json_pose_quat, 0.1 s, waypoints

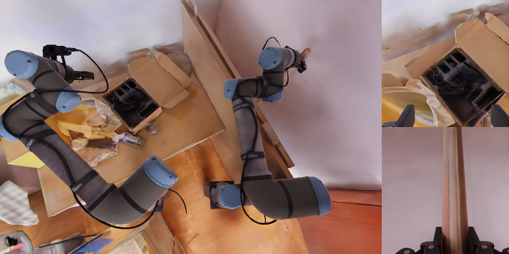R 594 -537 1320, 38 -75 -54, 90 44 1, 31. L 539 449 1294, 46 1 -89, 0 -100 -1, 87. Camera 70 -1 1995, 30 -3 -95, -4 -100 2
{"right": {"position": [0.594, -0.537, 1.320], "rotation": [0.412, 0.466, 0.743, -0.249], "gripper": 0.031}, "left": {"position": [0.539, 0.449, 1.294], "rotation": [0.003, -0.971, -0.001, -0.238], "gripper": 0.087}}

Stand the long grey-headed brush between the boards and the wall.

{"right": {"position": [0.675, -0.507, 1.299], "rotation": [0.410, 0.464, 0.744, -0.251], "gripper": 0.000}, "left": {"position": [0.540, 0.449, 1.295]}}
